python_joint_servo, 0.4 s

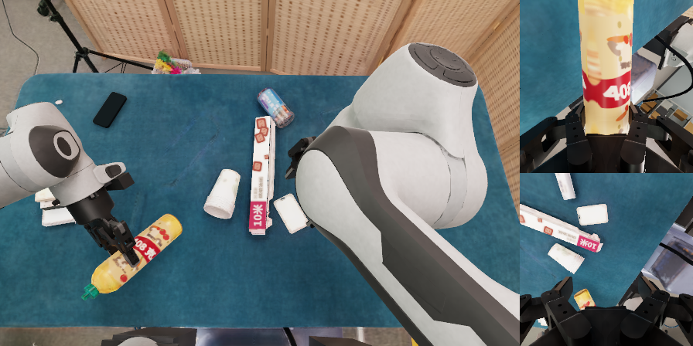R joints 24 -30 -6 -149 17 117 32, 331 -74 293, -13 28 -95, -91 -41 0, 85. L joints 12 1 5 -147 -12 98 2, 230 270 145, -66 -41 -63, -14 -76 64, 50. Camera 154 -5 853, 37 1 -93, 5 -100 1
right.servo_j([0.427, -0.517, -0.100, -2.604, 0.296, 2.042, 0.554])
right.gripper.move(0.085)
left.servo_j([0.211, 0.022, 0.091, -2.572, -0.203, 1.718, 0.042])
left.gripper.move(0.050)

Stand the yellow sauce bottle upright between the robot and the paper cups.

left.servo_j([0.153, 0.173, 0.045, -2.381, -0.326, 1.450, -0.339])
left.gripper.move(0.011)
